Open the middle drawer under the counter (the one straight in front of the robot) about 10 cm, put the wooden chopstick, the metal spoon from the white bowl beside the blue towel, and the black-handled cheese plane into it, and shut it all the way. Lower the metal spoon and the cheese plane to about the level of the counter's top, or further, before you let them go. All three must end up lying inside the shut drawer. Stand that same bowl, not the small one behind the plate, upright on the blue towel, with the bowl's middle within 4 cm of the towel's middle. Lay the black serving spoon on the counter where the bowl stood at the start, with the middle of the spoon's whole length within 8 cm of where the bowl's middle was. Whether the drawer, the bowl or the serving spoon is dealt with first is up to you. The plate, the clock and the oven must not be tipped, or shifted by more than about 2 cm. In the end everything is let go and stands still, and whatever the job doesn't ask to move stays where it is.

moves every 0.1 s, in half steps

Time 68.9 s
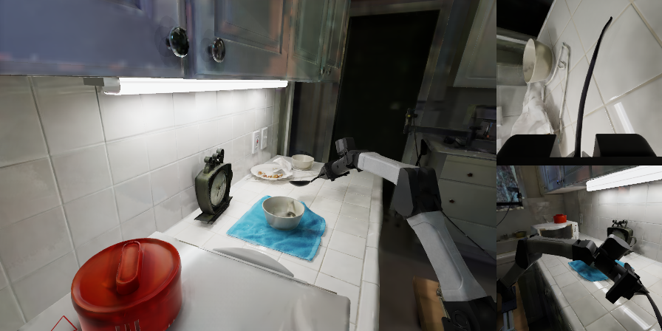C520 R587604505491558581536578449006

R501516503
R501514503
R501512503
R502506501
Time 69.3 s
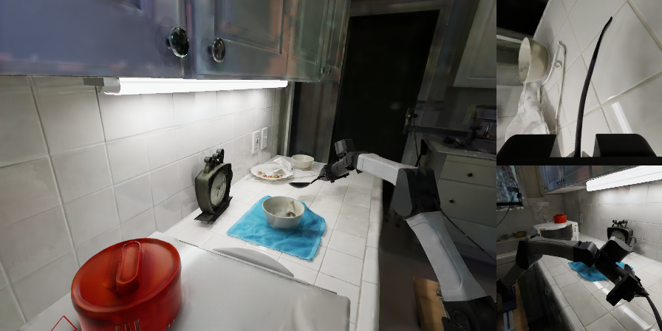C520 R587607505491559580536577448006

hold
R500494500
R500494500
R500492500
R500494500
R500494500
R500494500
R500494500
R500494500
R524488499506536502494
R552480498511570502494
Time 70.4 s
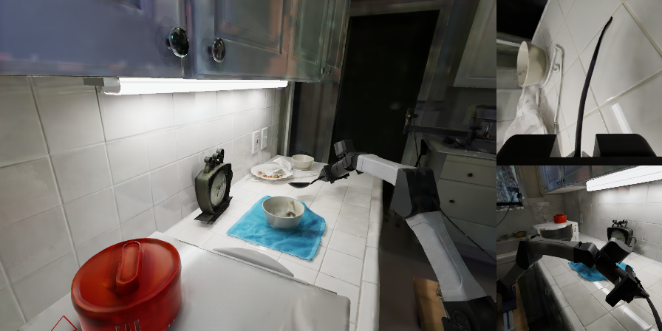C520 R589608505497559580533577445006

R549482458519602503494
R536464423533616505494
R503456404542600506494
R481450411549580508494
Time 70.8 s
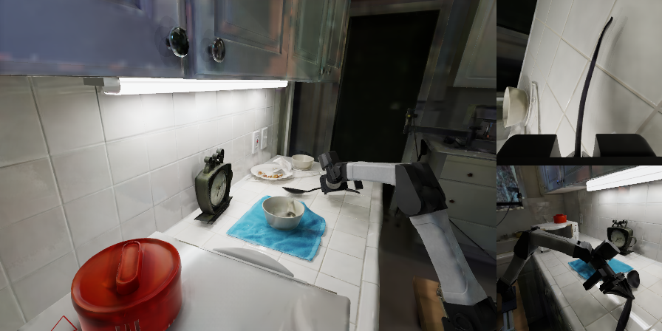C520 R588613492534555576509579439006

R478468435539552509494
R479494451526530507494
R506506473516520505494
R520510484509514501494
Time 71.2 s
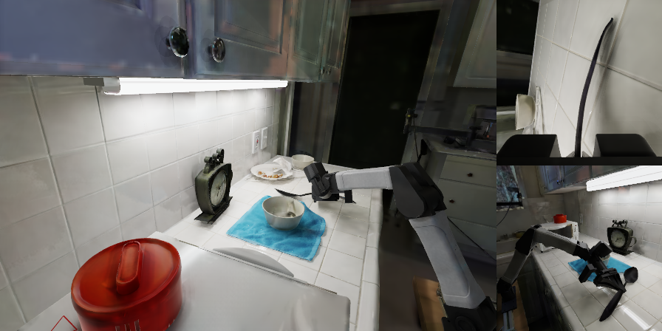C520 R581616485544547577499585448006

R521500490504508498494
R517500489
R515500488498504499525
R513500487498504499525
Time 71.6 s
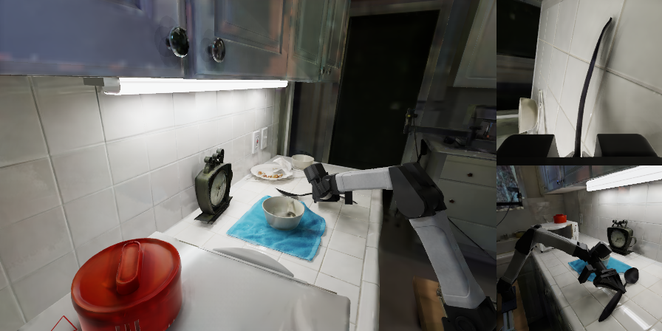C520 R582616485545546577498586450019

R512500489498504499523
R511496490
R510496492
R507496493
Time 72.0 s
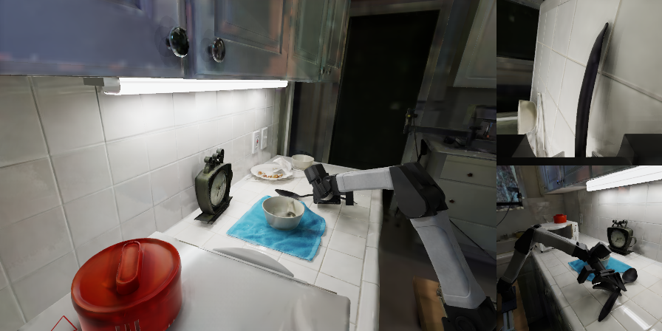C520 R583616484546546576498586449032

R505496496
hold
hold
hold
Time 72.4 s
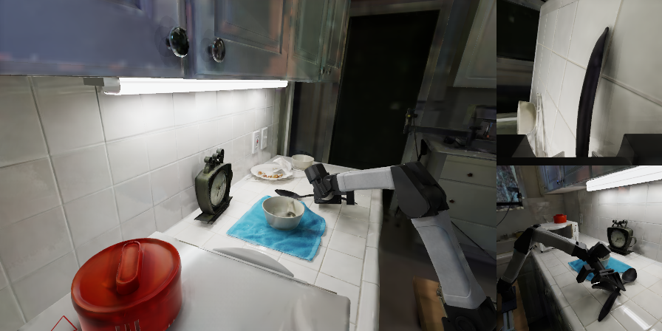C520 R584616483547546576498586449032

hold
hold
R488488482500494500500
R475476462500490500500
R463444447504486501500
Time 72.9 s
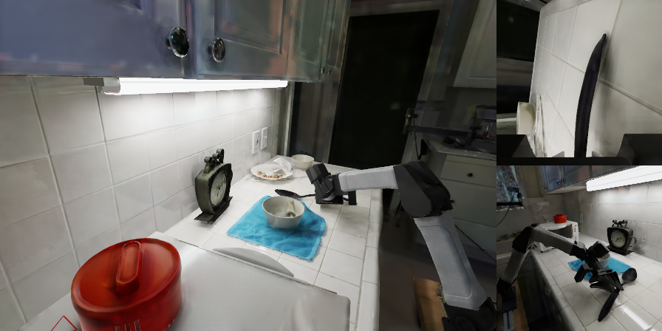C520 R584614480546546576499586448032

R453416443509484504500
R452414452513484506500
R463428462512488508500
R480468480505494503500
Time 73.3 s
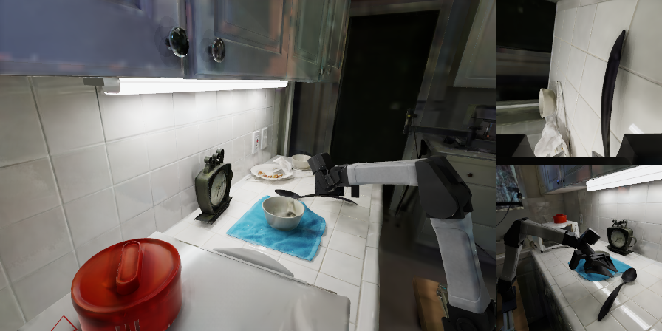C520 R578599473539542582498589455032

R485500493
R489518498
R491520499
R491520499
R491520499
R493520500
R494520501
R496520502
R497518501
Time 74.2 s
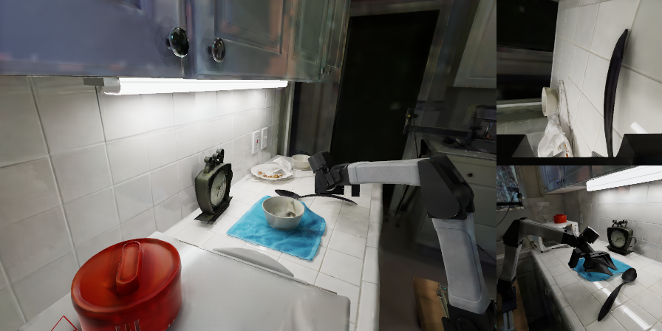C520 R578599473538542582498589455032

R497514501
R497506501
hold
hold
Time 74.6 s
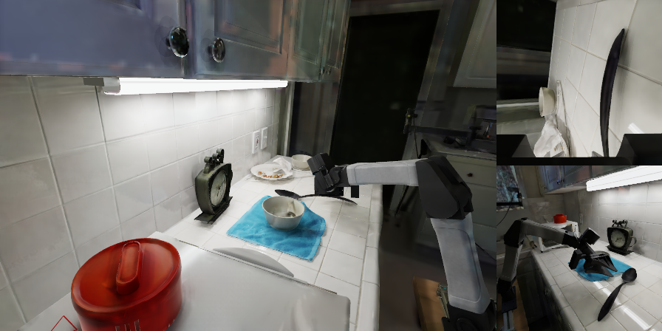C520 R578600473539542582498589455032

hold
hold
hold
hold
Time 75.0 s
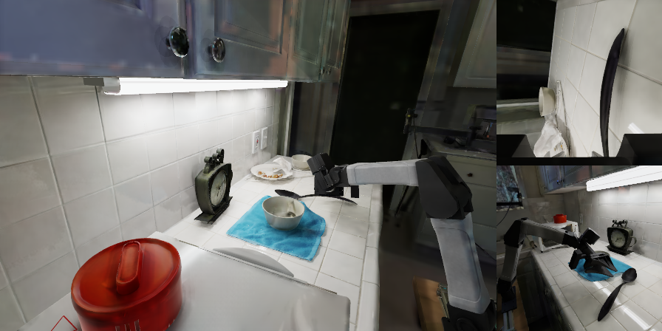C520 R578600473539542582498589455032

hold
hold
hold
hold
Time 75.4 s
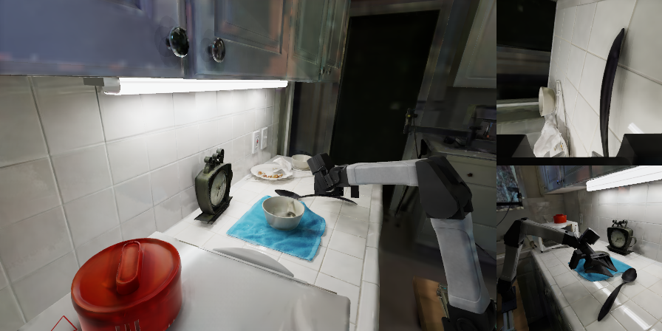C520 R577600473539542582498589455032

hold
hold
hold
hold
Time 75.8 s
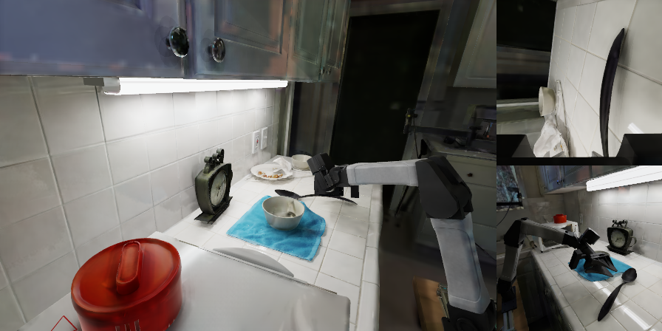C520 R577600473539543582498589454032

done
